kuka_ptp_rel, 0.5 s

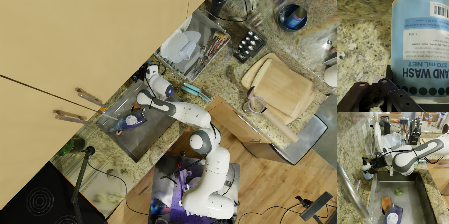R joints -4 73 56 -83 0 190 -63, 724 522 256, 47 77 -44, -85 52 -1, 65. Camera 299 228 1504, 13 2 -99, 12 -99 -1

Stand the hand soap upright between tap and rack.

PTP_REL {A1 -0.28, A2 2.94, A3 1.61, A4 1.26, A5 -1.12, A6 0.58, A7 -0.91}
GRIP(25.1)
